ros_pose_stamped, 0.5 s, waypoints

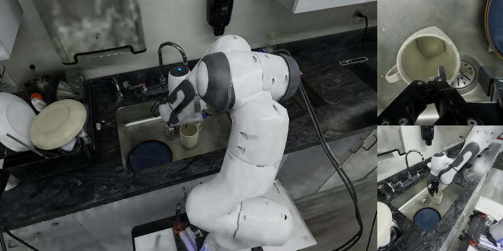R 540 21 -8, 7 1 -100, 6 100 1, 47. Camera -179 170 868, 62 -17 -76, -26 -97 0
pose: {position: {x: 0.5398, y: 0.0212, z: -0.0076}, orientation: {x: 0.029, y: 0.999, z: 0.004, w: 0.036}}
gripper: {position: 0.0471}

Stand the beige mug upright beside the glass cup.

pose: {position: {x: 0.5379, y: 0.0215, z: -0.0521}, orientation: {x: 0.031, y: 0.999, z: 0.003, w: 0.034}}
gripper: {position: 0.0469}
